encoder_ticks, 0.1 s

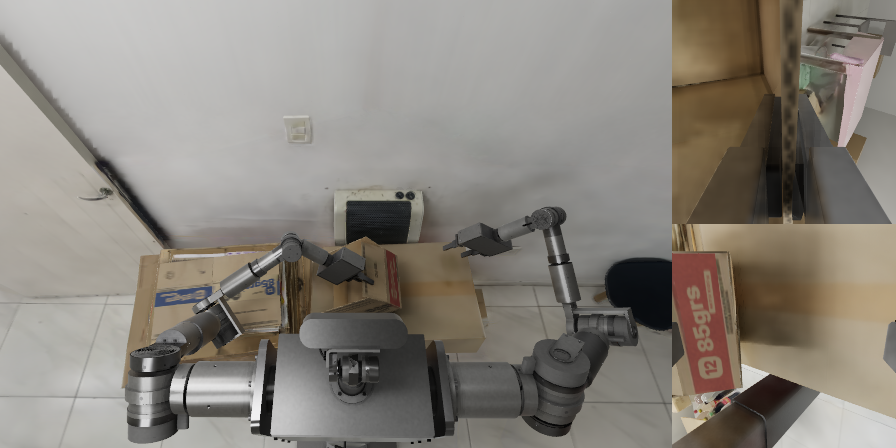R joints 144 -44 -118 -80 90 100 25, 469 -358 285, 8 57 -82, -1 -82 -58, 80. L joints -118 -89 146 -95 -65 66 -52, 372 -70 257, -23 -82 -53, -1 -54 84, 2. Camera -109 17 1438, 51 2 -86, 1 -100 -2
3684,1546,710,1137,3069,3185,2335,80,710,1034,3715,963,1314,2802,1455,2

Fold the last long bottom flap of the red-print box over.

3682,1545,711,1134,3070,3182,2338,80,735,972,3709,1036,1333,2780,1501,0
